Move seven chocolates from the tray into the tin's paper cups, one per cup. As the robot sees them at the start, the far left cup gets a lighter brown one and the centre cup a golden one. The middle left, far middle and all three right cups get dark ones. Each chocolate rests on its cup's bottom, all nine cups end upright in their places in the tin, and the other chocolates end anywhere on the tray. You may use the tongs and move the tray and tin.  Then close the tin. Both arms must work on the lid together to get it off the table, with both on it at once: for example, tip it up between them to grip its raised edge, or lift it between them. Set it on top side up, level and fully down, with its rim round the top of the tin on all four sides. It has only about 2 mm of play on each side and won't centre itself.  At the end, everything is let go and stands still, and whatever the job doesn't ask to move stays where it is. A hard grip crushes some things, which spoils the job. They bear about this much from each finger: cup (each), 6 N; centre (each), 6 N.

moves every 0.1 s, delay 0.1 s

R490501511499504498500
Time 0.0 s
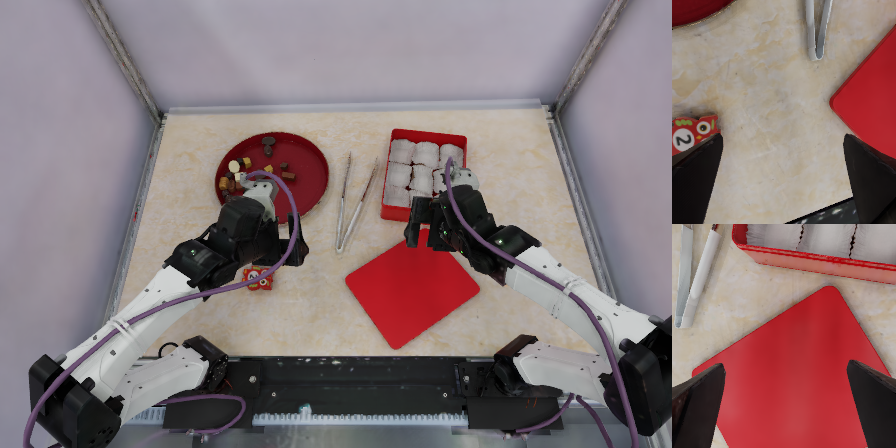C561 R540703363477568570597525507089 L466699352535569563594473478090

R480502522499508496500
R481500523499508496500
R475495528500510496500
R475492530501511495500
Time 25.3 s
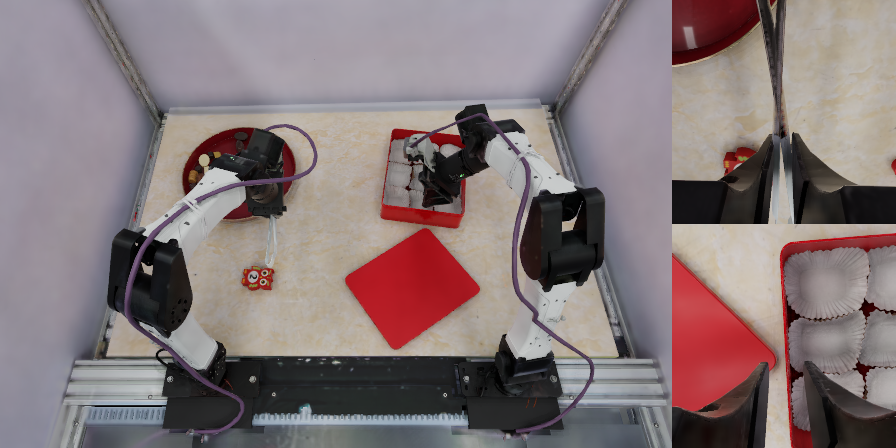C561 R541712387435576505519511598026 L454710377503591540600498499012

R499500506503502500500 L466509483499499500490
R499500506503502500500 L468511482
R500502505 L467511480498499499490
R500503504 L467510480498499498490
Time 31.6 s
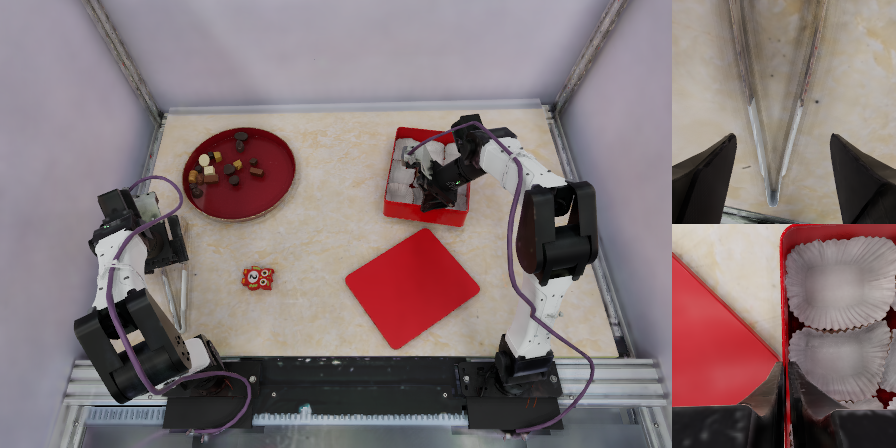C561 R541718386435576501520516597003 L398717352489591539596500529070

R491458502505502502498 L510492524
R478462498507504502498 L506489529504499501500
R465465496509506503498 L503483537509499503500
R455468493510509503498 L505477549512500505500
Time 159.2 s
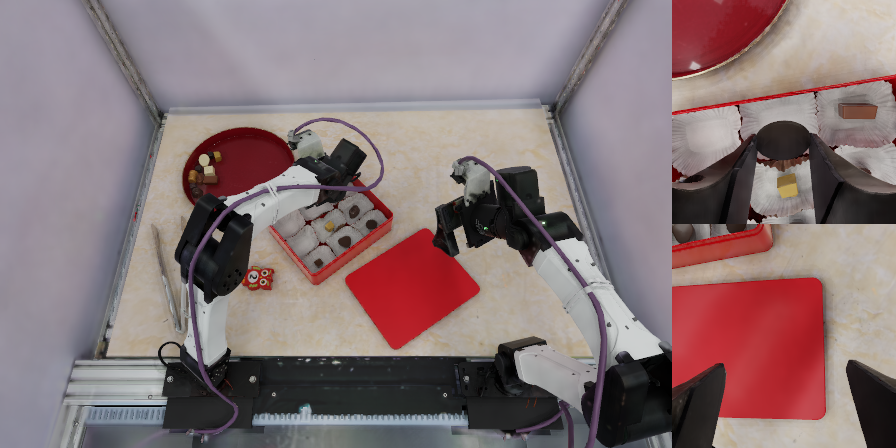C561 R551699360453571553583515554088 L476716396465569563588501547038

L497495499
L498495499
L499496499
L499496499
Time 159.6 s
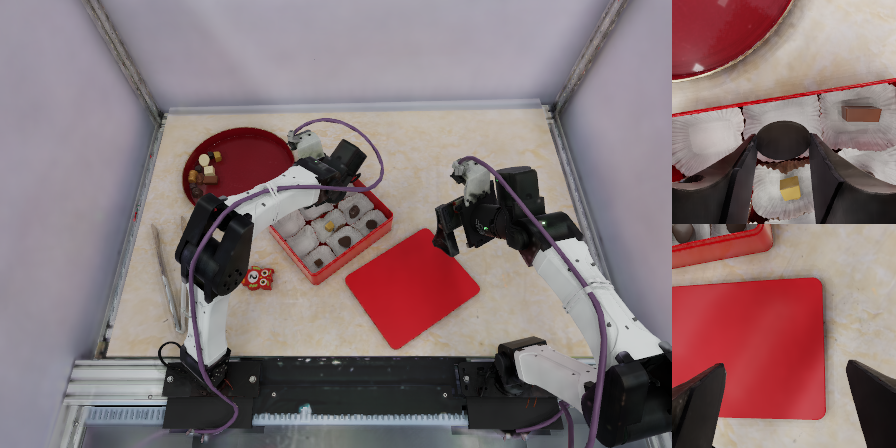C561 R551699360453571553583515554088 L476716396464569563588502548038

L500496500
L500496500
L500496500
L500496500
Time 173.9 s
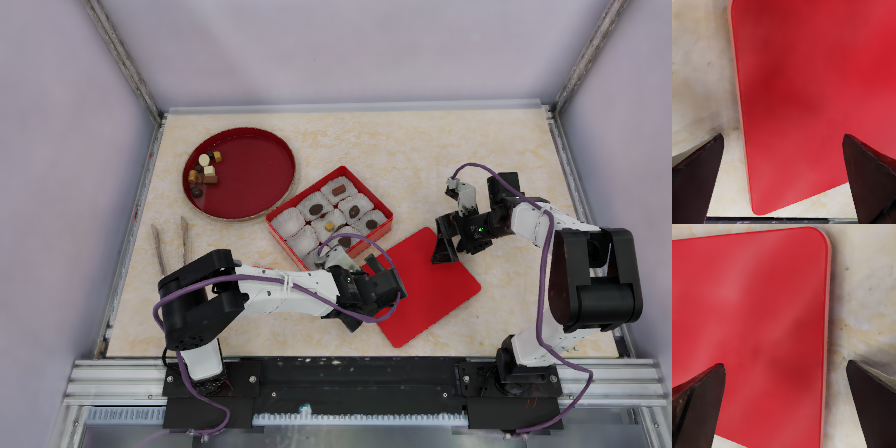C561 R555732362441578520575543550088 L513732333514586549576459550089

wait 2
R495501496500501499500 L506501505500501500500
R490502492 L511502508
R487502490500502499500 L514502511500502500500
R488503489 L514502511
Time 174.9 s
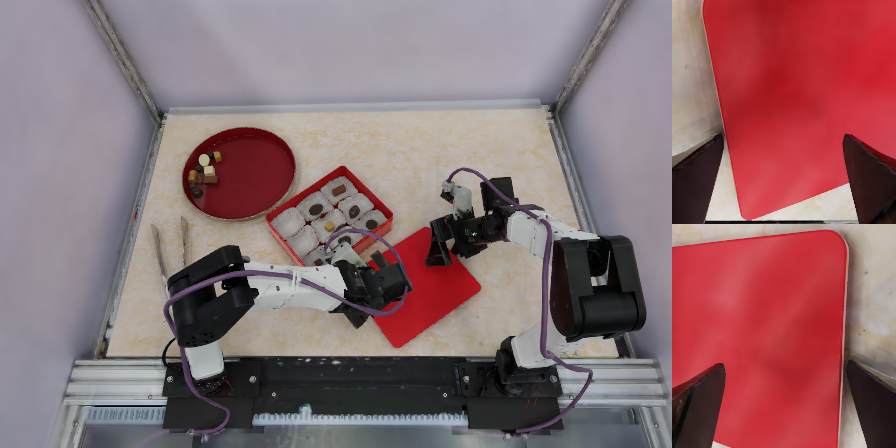C561 R551732361442578524577541549088 L516732335514587547578461549089

R486502485496500500500 L517501513502500498500
R487502483495500501500 L518501513502500497500
R487501483494500502500 L517500513503499496500
R488501482493499503500 L517500513504499494500
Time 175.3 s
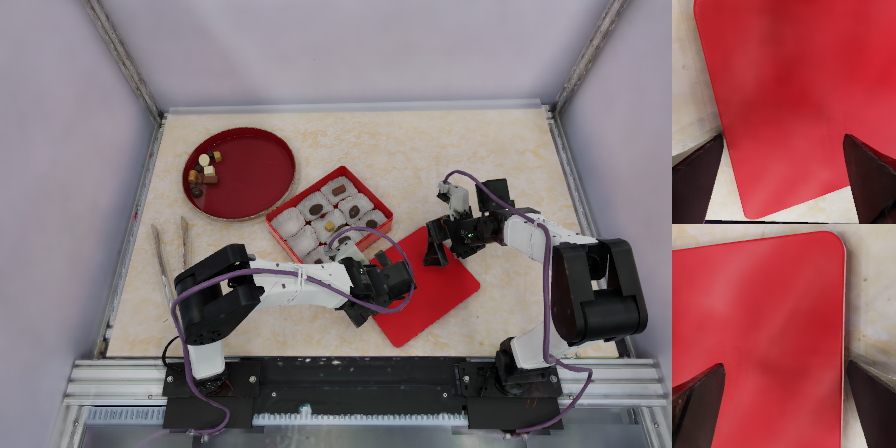C561 R550732362445579527578537550089 L516732335511588546580465549089

R489501482492499504500 L516499513504498493500
R489501482492499504500 L516500513504498493500
R489501482492499504500 L517500513504498493500
R489501482492499504500 L516500513504498494500
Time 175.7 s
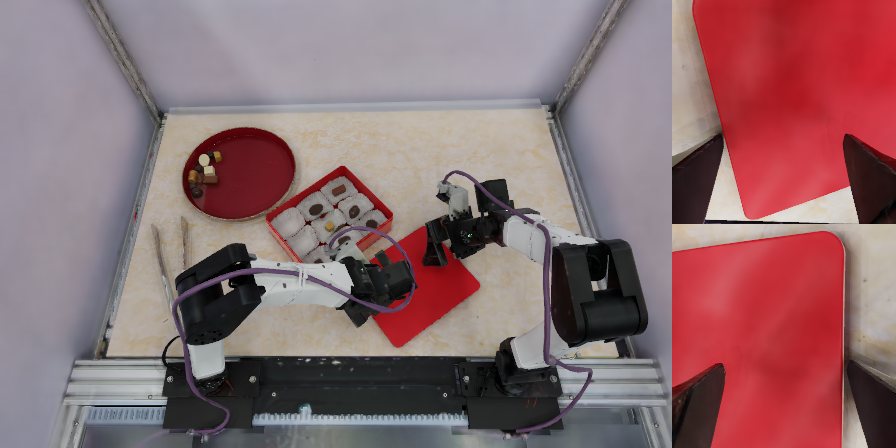C561 R550732362445579528579537550089 L516733335511588545580465549089

R489501482493498504500 L516499513504498493500
R489501482493498504500 L517499513504498493500
R490491482493498504500 L516487513504498493500
R490481482493498504500 L516475513504498493500
R489470482493498504500 L516464513504498493500
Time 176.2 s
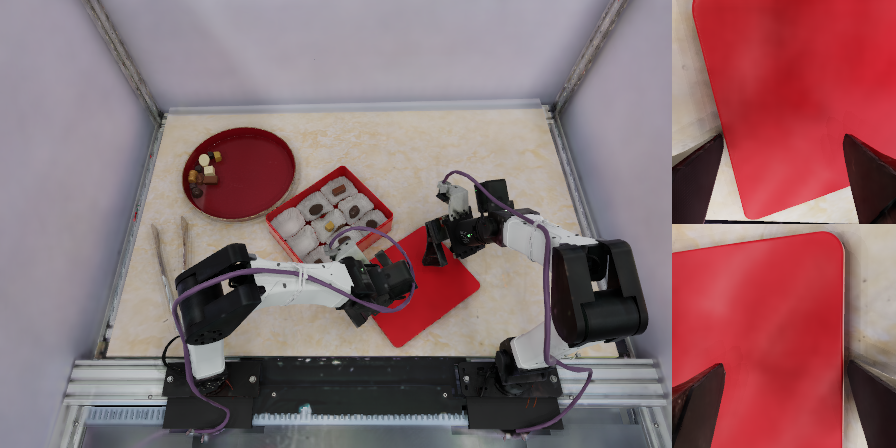C561 R550732362446579527579537549089 L516733335510589545580466549090

R490459486494498504500 L518453514505498492500
R491447492496499504500 L522438516506498490500
R492441493497499504500 L523427516507498488500
R491437491496499504500 L520417516507498488500
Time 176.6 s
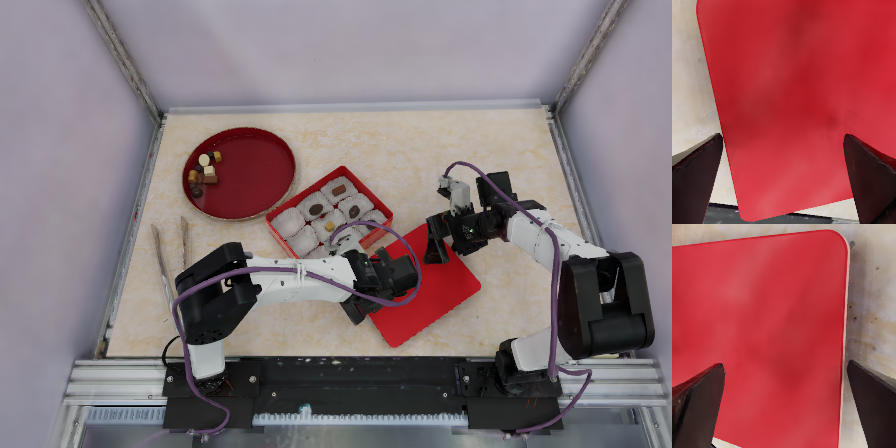C561 R550723360445580526579538549089 L515727334506590543582471549090

R491453488495499504500 L518430515507498487500
R490453486493498503500 L515430515507498488500
R480462489492498503500 L503441520507498488500
R469461496492497503500 L494443526507497488500
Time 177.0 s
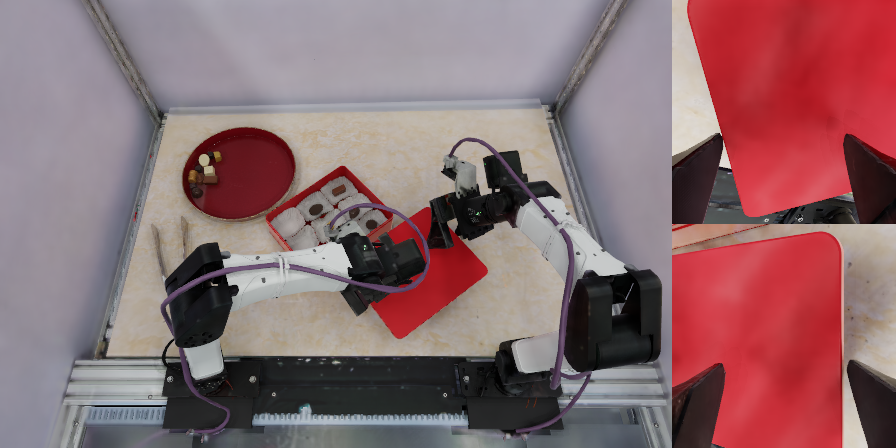C561 R549709362445579527578537550089 L515713335506590543582471549090

R468470499494497503500 L493449528507497487500
R465485503492498503500 L490459531508497487500
R463496504491499502500 L489471531508497487500
R463499506492499502500 L491479530508498487500
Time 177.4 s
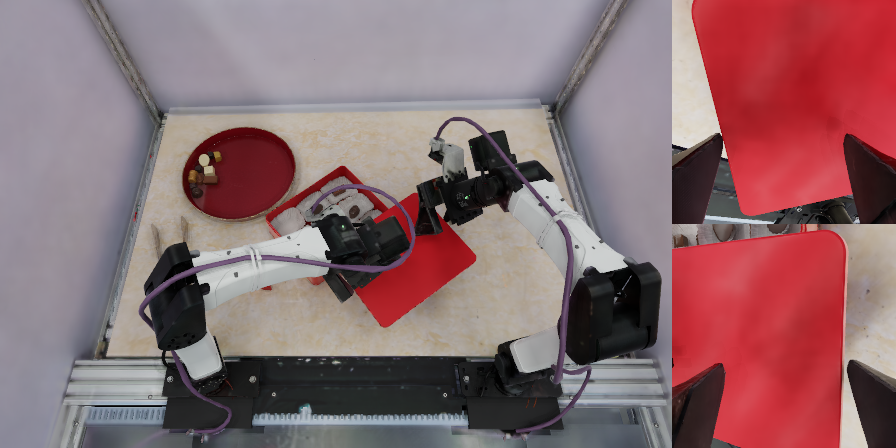C561 R540701366443578526576538552089 L507705339504590542580472552090

R458497510494498502500 L488482533508498487500
R458493517497498503500 L491482535509499486500
R460490520499499503500 L496482534510499485500
R457490522500498504500 L495482534511499486500
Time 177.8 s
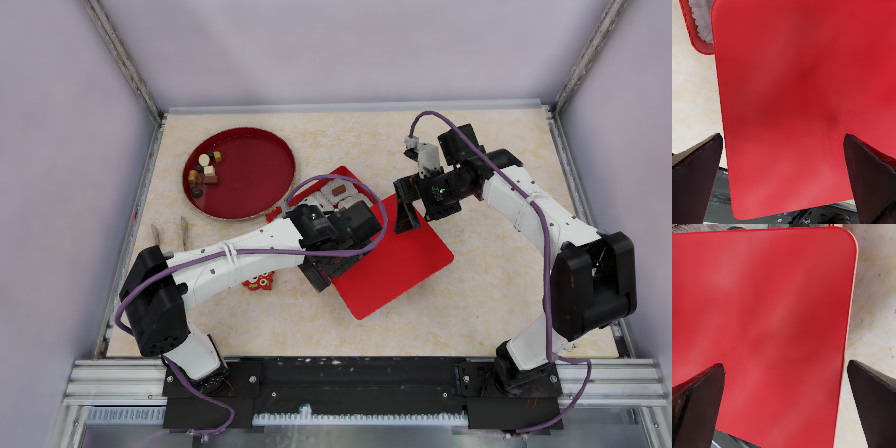C561 R530704369444581519576540551089 L494706344501591541579474556090

R456491523501498503500 L494483534511500486500
R457490522501498504500 L496483533510500486500
R455490523502498504500 L494483534510500486500
R455490523502498504500 L493483535511501487500
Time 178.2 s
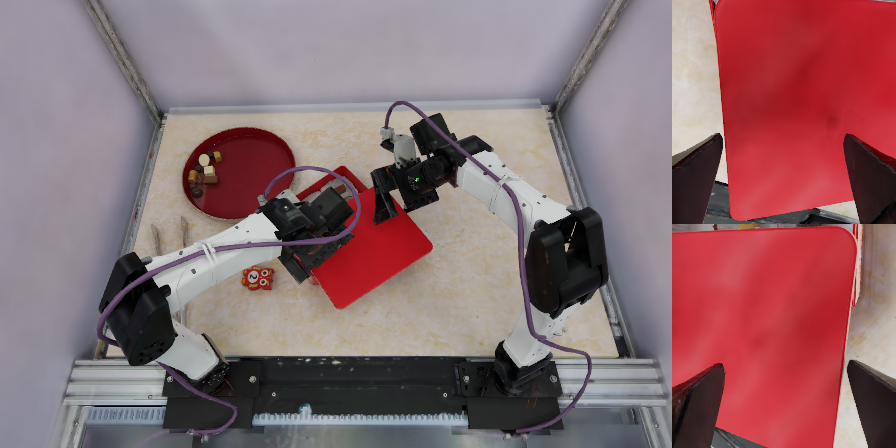C561 R520705375444581516575541552089 L484707350500591541576473559090

R457489522502498504500 L496484534511502487500
R459489520502498504500 L497483532511502487500
R465490515501499503500 L502483529511503488500
R469490512501499503500 L505483528511503488500
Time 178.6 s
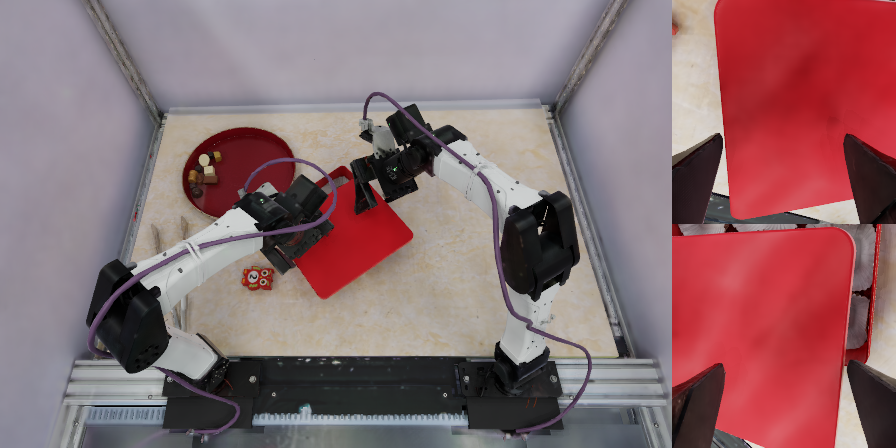C561 R510705381443581516574541554089 L475708355500591541574472561090

R471490510501498503500 L507483526511503488500
R478491505 L511483523511503489500
R479490504 L513482522511503489500
R481490502 L514482522512503489500
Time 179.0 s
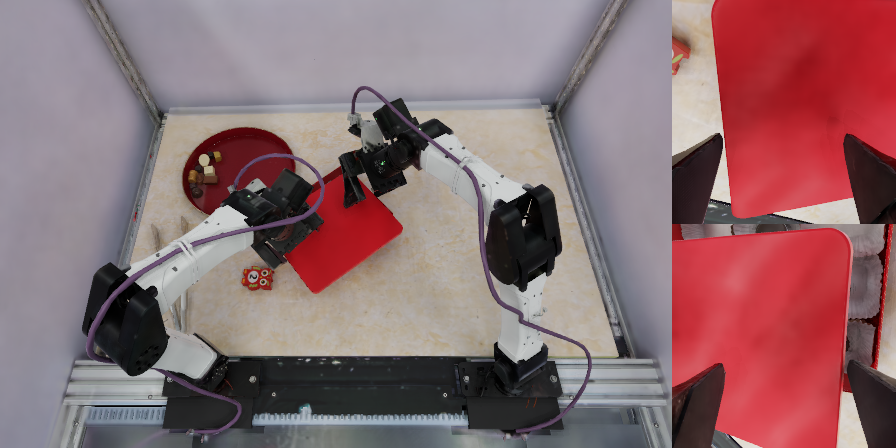C561 R505706385443580516573541554089 L471708358500591541573472562090

R479489503 L513482522512503489500
R479490503501498502500 L511482522512502489500
R479491503 L511482522511502489500
R480491503500498502500 L512482523511502489500
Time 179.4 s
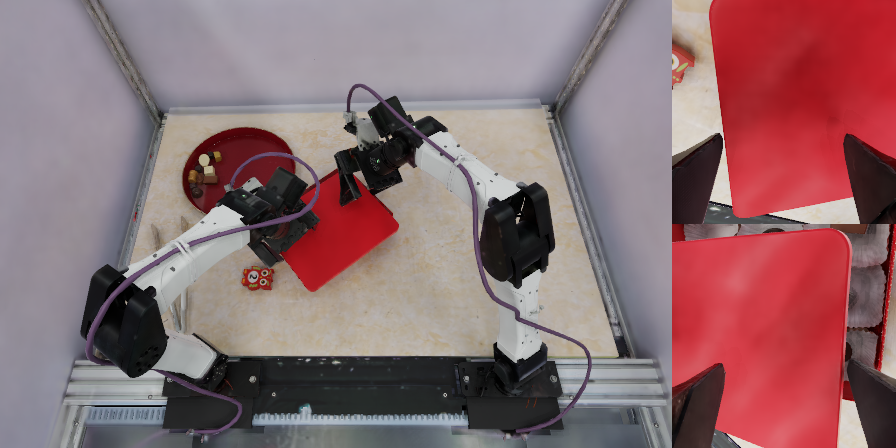C561 R502706387443581516573541555089 L469709359501591541573472562090

R482491501500498502500 L514482522511503490500
R485491499 L517482520512503490500
R487491497 L518482519512503490500
R488490497501499503500 L519482518512503490500
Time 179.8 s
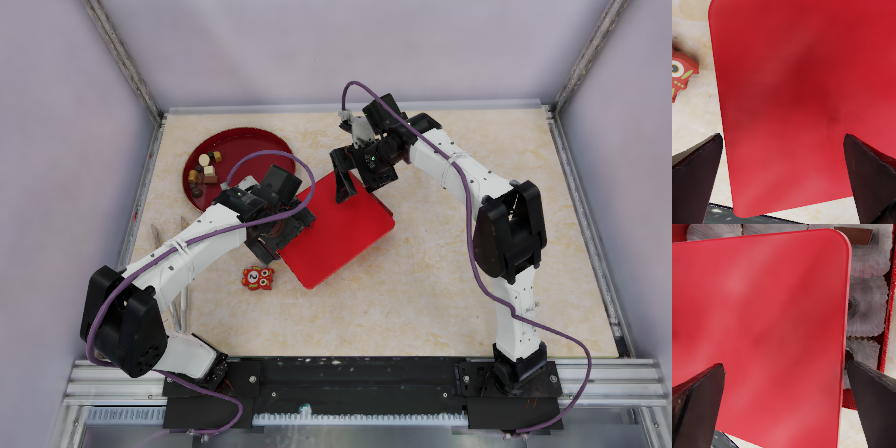C561 R500706388443581515573541555089 L467709360501591541573471562090

R488490497501499503500 L519482519512502490500
R488491498501499503500 L519481519512502490500
R490492498501499503500 L519481519512502490500
R491494497500498503500 L519482520511501490500
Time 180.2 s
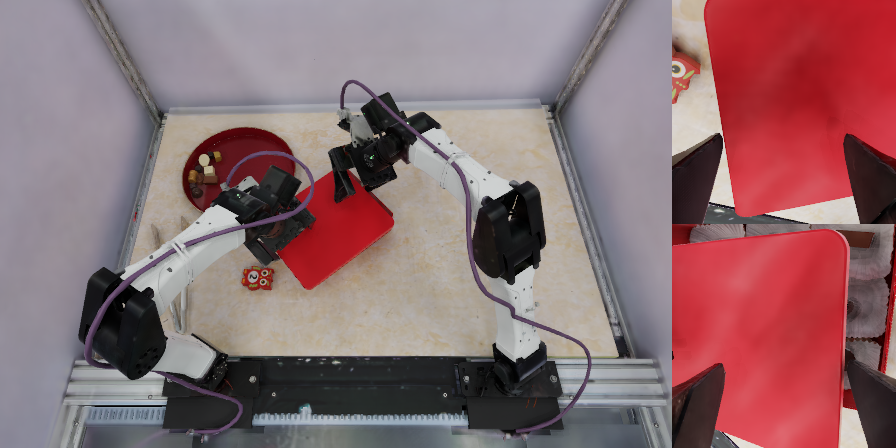C561 R499704388443581517573540555089 L467708359502591541574471561090

R493498495 L519485520510501490500
R493498495 L519485520510501490500
R494505496 L520492521510501491500
R495511498 L521499522510501491500
R495517499 L521506524510501491500
R496523499 L521509525510501491500
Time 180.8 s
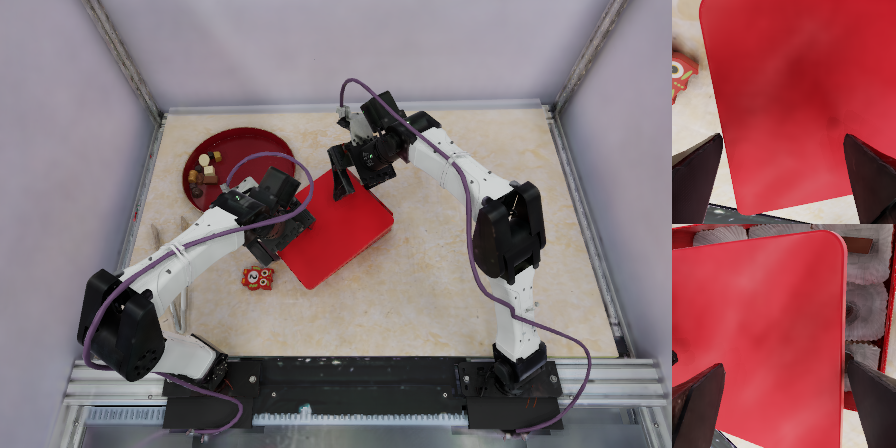C561 R499704389443580518573540555089 L467709359503591542574470561090

R497522498498498502500 L521504525510501491500
R498522498498498502500 L522504525510501491500
R498519499 L522501526510501491500
R499519499 L522501527511500491500
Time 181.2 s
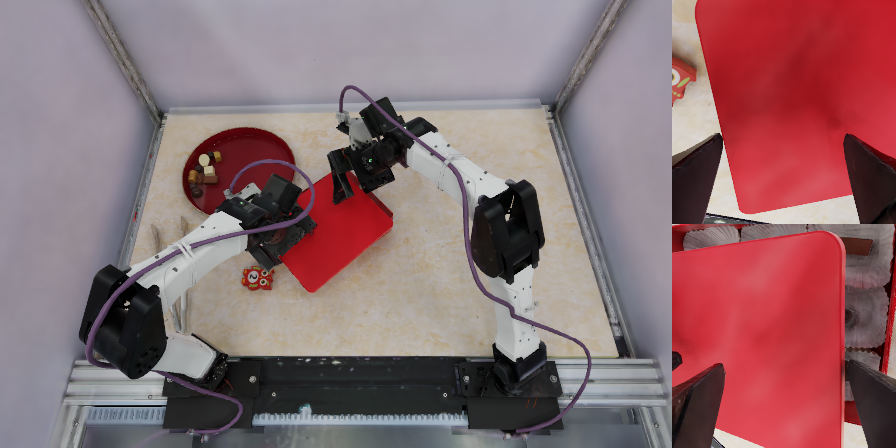C561 R499708389443580517573540555089 L468714359503591541574470560090

R499516499498498502500 L522498527511500491500
R500516498498498502500 L522497527511500491500
R501516498498498502500 L522496528511500491500
R502517498498498502500 L522497528511500491500
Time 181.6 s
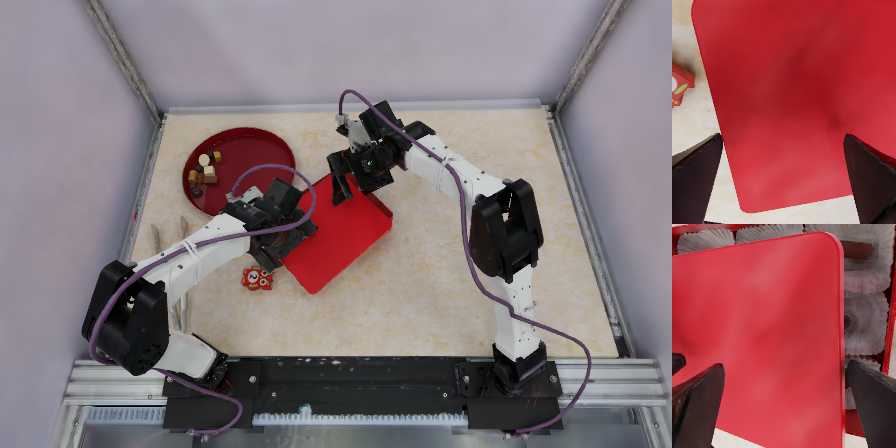C561 R498711390442580518573540555089 L468718359503591541574471561090

R503518498498498501500 L522498528511500491500
R502516498498498501500 L523496528511500491500
R502515497497498501500 L522495527511500491500
R503514496497498501500 L522494527511500491500
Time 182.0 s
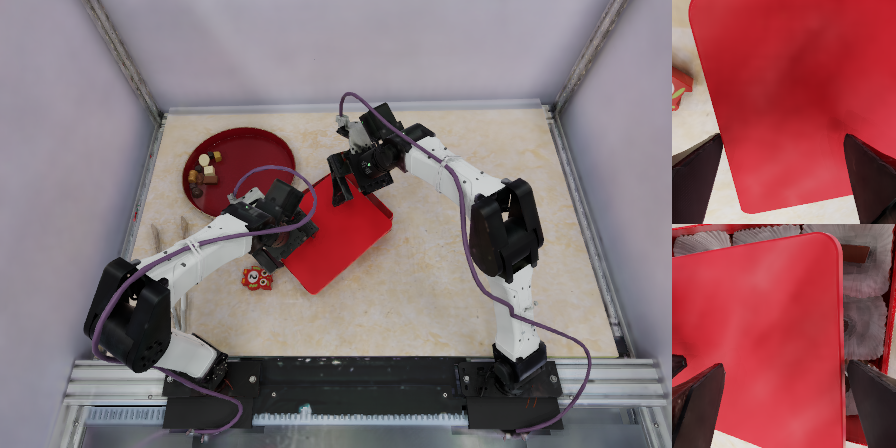C561 R498712390442579519573540556089 L468719359503591541574471560090

R503514495497498501500 L521493527511500491500
R503515495496498501500 L521493527511500491500
R503514495496498501500 L521493527511500491500
R503513495496498501500 L522493527511500491500
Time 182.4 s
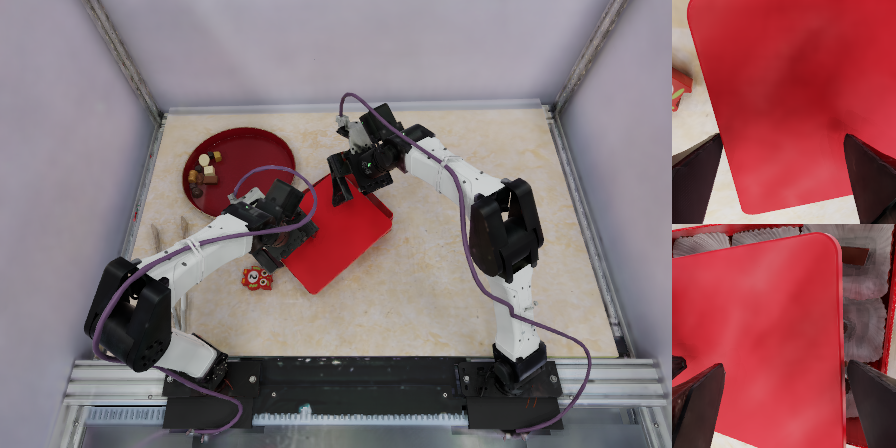C561 R498712391442579519573540556089 L468719359503591541574471560091

R503513495496498501500 L522493527511500491500
R503513495496498501500 L521494527511500491500
R505508499498499500500 L511495515507500493500
R506503503499499500500 L501496503504500496500
R508498507500500500500 L492497492500500499500
R509495508 L487487488
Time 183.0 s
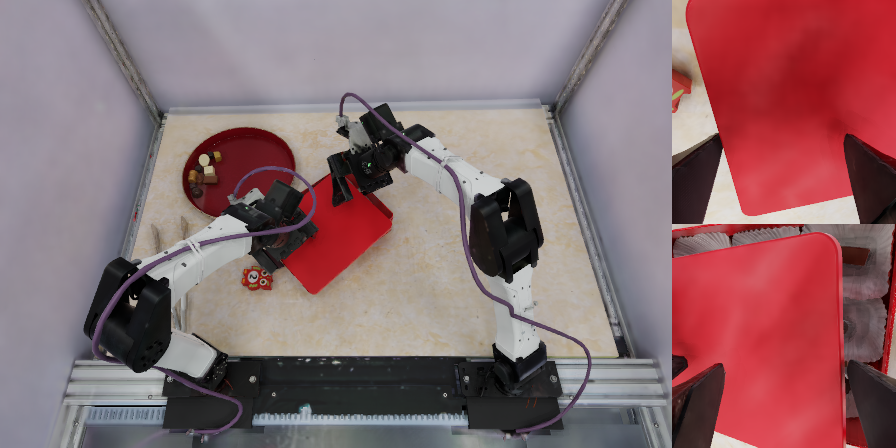C561 R498713390442579518572540556089 L468720359504591541574470560091

R510491510 L482480486
R512489512 L481476479500503503500
R515489515503502499500 L481475473501508507500
R519489517503502498500 L490486469502514513500
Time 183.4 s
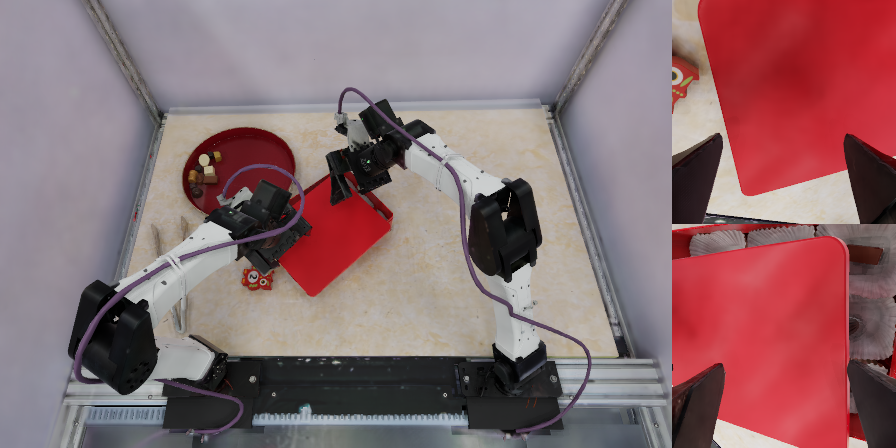C561 R497709389439578515570544556089 L466712357508589545572464559091

R522490518503503497500 L498496469503518517500
R524488520504503496500 L504504470504521520494
R525487520504503496500 L502508473505521522494
R527486521503503495500 L499509476507519522481
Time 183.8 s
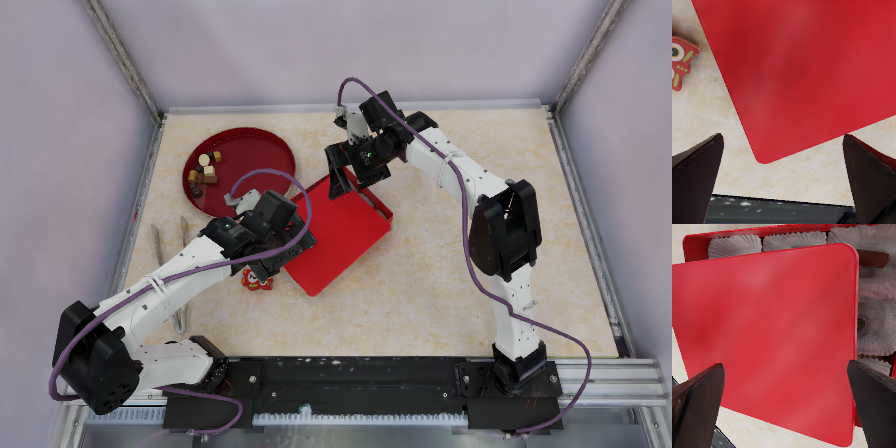C561 R496703389438577515569545557089 L470707349511586549584465543087

R528485521503503495500 L497509477508519523485
R529485521503503495500 L497509478509519523475
R530486519503503495500 L497508480510519523485
R528493517503502494500 L491508487508513520489
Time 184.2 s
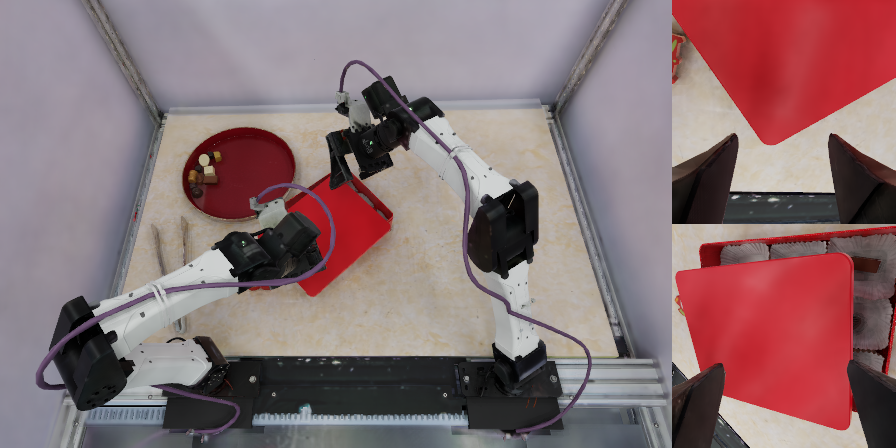C561 R497696391437576515569545557089 L475708342512584554594473521062

R527495517503502494500 L490508490508511519493
R526498516503502494500 L489507492508510518494
R526499517503503495500 L490508491508510518495
R526501517503503495500 L490508492506508516500
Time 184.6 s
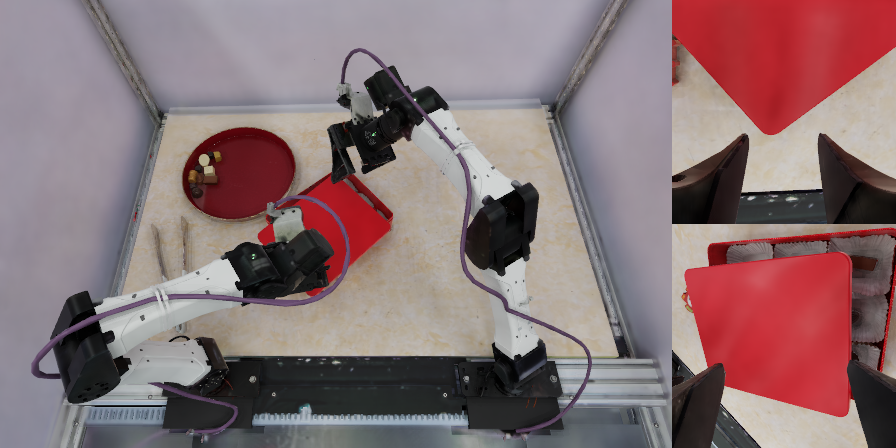C561 R498691392438577515569545557089 L478708338512581558598481506052

R525501519504503495500 L488508495506506516500
R524500520504503495500 L487508497506506516500
R524501520505502495500 L489509495506507516500
R524501519504502495500 L490510494506507516500
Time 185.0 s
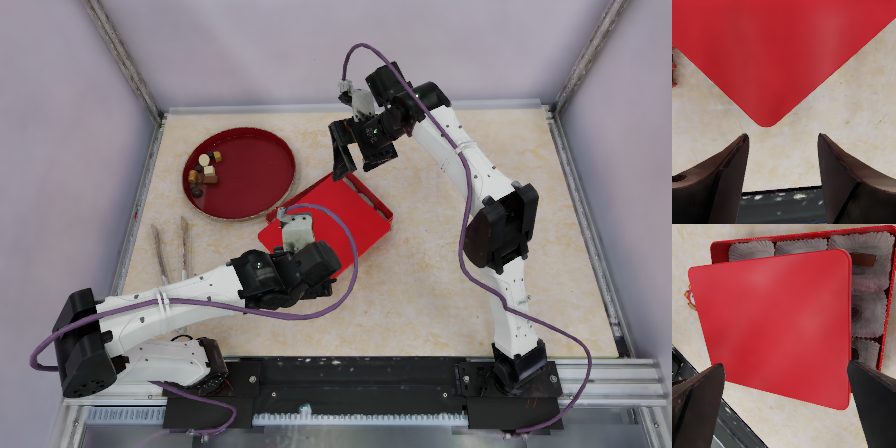C561 R499689392438577514569545556089 L480707336514579560599485498051

R525501519504503495500 L490510495506507516500
R524502519504503496500 L488510497505506516500
R524504518504503496500 L486509499505504514500
R524505518505503496500 L485509502504502513500
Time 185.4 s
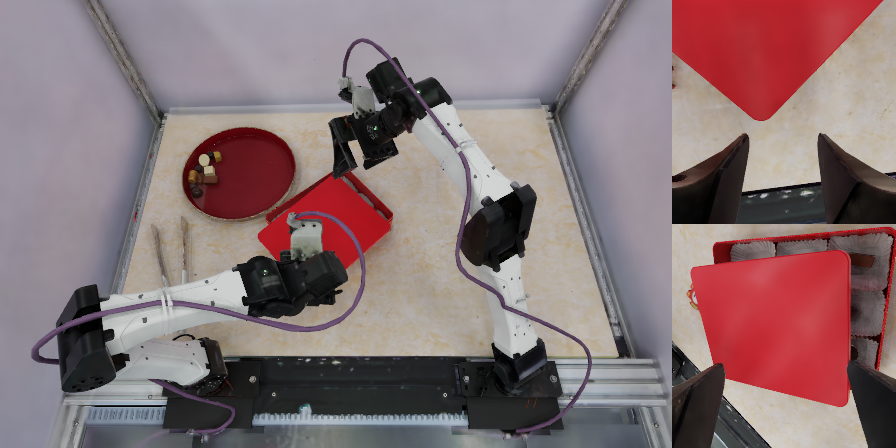C561 R499688392438577514569545556089 L482707334515577562599489490051

R523505519505503496500 L485508502504501512500
R523505519505503496500 L485508502503500511500
R520505517505503496500 L485508502503500511500
R514505512504502496500 L486508501502500510500
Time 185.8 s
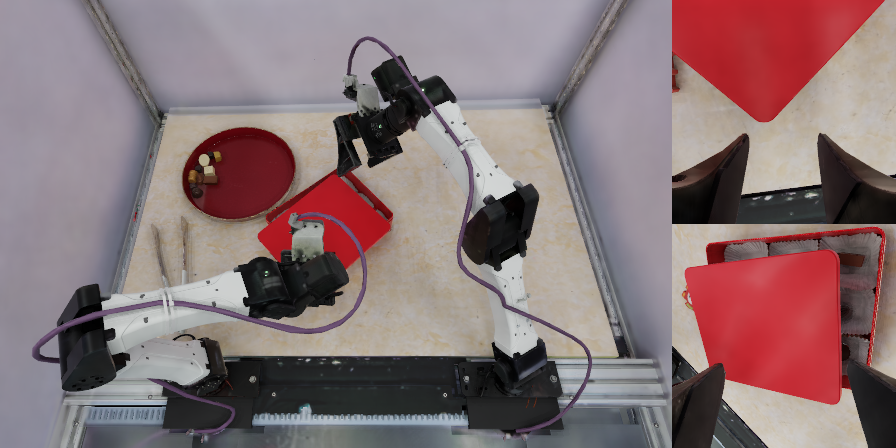C561 R502688394439578516570544556089 L481708334513577563599492489051

R506504506503500497500 L489506500502500508500
R500501503 L493503500501500505500
R499499501 L497500500
R498499501
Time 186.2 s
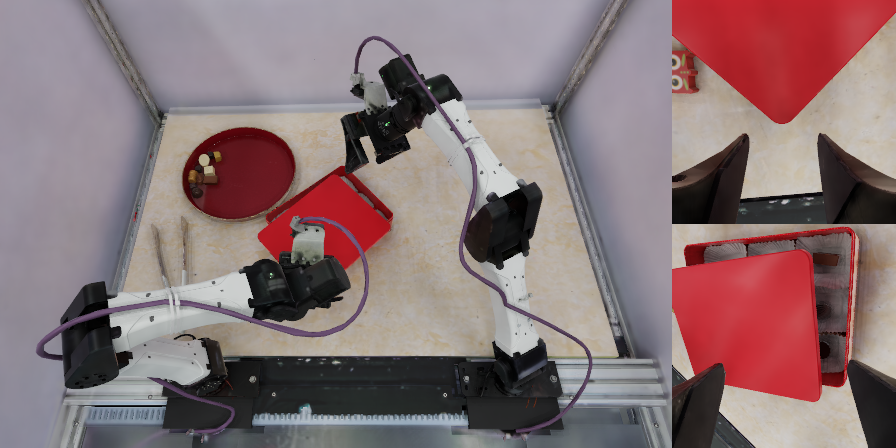C561 R506690397442579518572541556089 L478710334507576564599500489051

R498498500
R498498500
R498499500 L502499500
R498499499 L502499500
R498499500 L502499500
R498499499 L502499500
R499499499 L502499500
L502499500
L502499500
L502499500
L502499500
L502499500
L502499500
L502499500
hold
L502508494500497499500
L503517488500494499500
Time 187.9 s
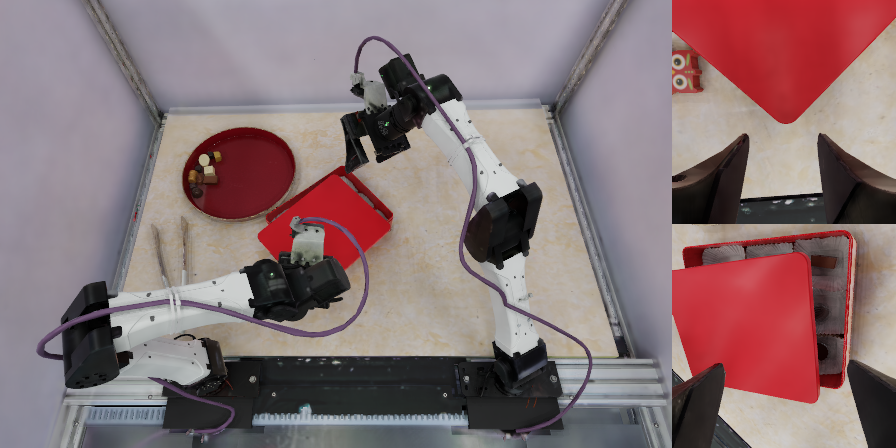C561 R506690397442579519572540556089 L478710334506577564599502489051

L502528487500494499500
L498536491501494500500
L494539501501494500500
L497536508502495499500
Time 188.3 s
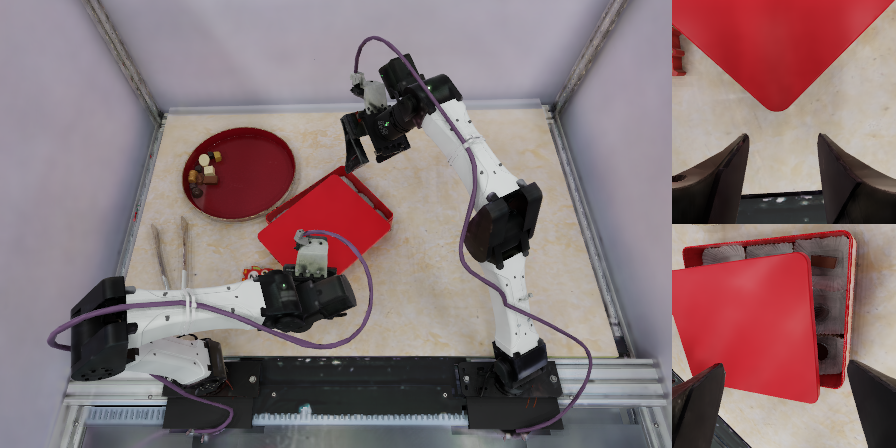C561 R506690397442579519572540556089 L479717330504578562600502491051

L501525518503497498500
L502516526503497497500
L502507528503499498500
L502504524
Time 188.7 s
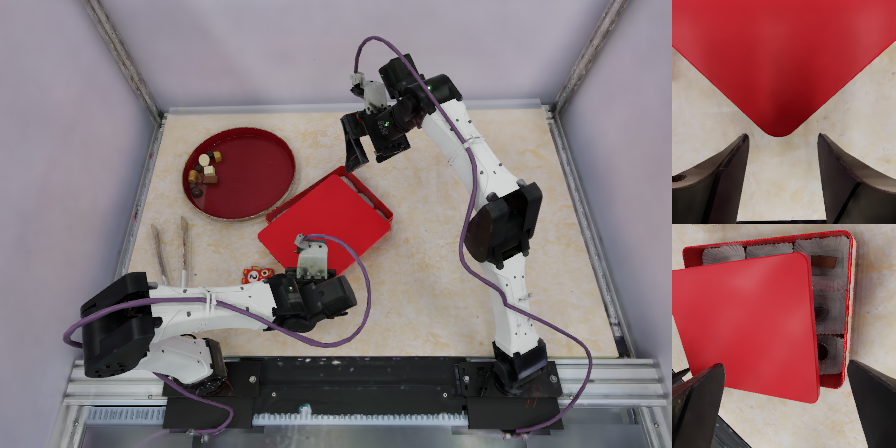C561 R506690397442579519572540556089 L479725334502577563600501496051

L501505518501504500500
L501505517500505501500
L501504517500504500500
L501505517499504501500
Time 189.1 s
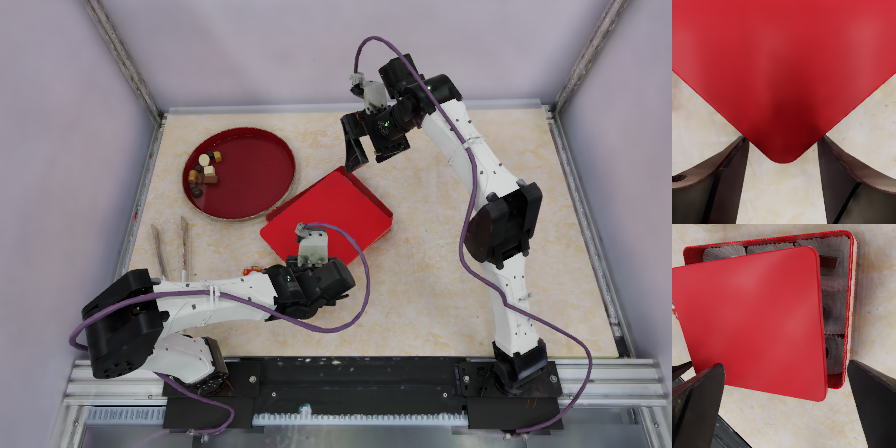C561 R506690397441579519572540556089 L479725340503576565600500495051

L501504516499505500500
L502503517499505500500
L504500517500505499500
L505500516500504499500
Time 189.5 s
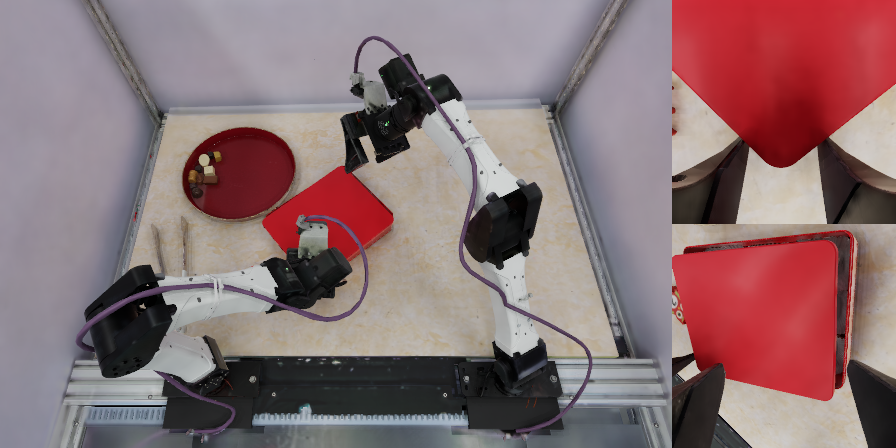C561 R506690397441579519572540556089 L478726345503577564600501493051

L506499514500504499500
L507497514501503498500
L508496515501503497500
L508495515501503497500
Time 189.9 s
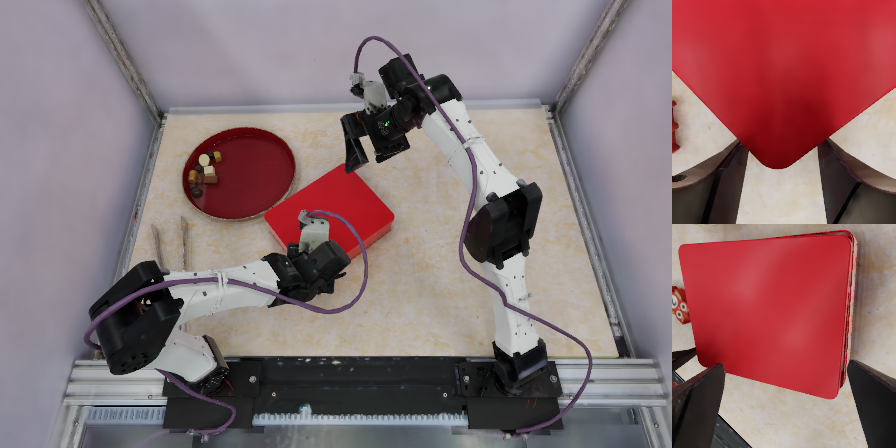C561 R506690397441579519572540556089 L478727348503577563600503491051

L507496513501503497500
L506496510501503497500
L506496508501502497500
L506496507501502497500
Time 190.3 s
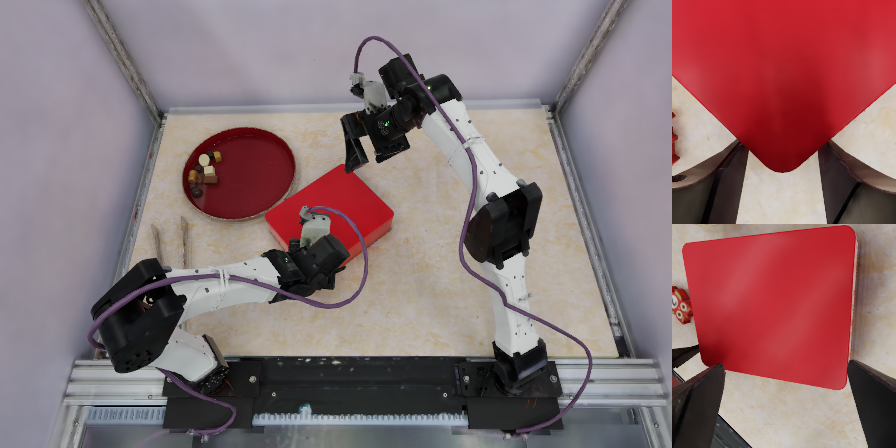C561 R506690397441579519572540556089 L479727350505577563599502490051

L506496507501501497500
L506496506501501497500
L506496507501501497500
L505496506501501497500
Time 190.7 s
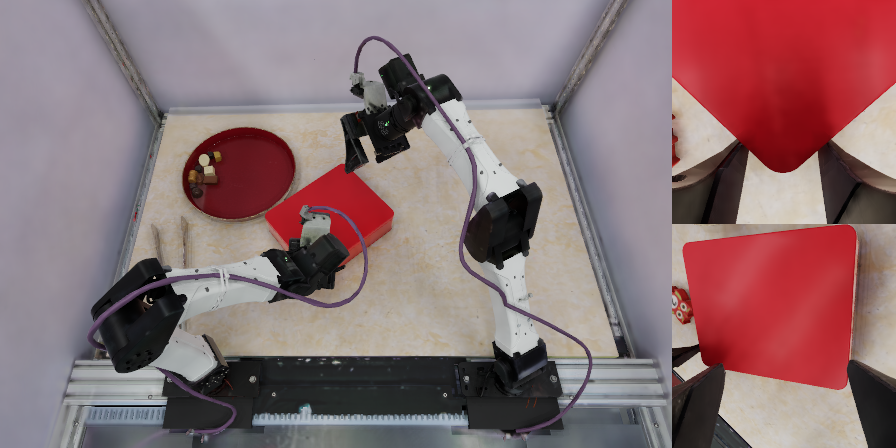C561 R506690397441579519572540556089 L479727350505578563599502489051

L505496505
L504496503
L503497502
L502497501
